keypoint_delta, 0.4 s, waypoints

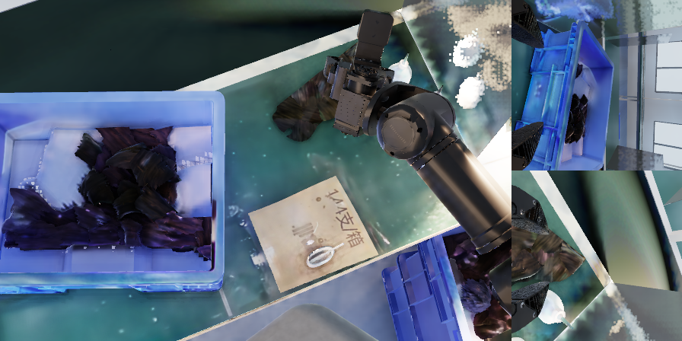R 190 1041 560, 16 74 65, 97 0 -25, 63. L -260 911 29, -24 29 93, 96 -3 26, 92. Camera 1101, 0 95 32, 100 0 0

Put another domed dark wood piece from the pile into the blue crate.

R500501499536501490459500511
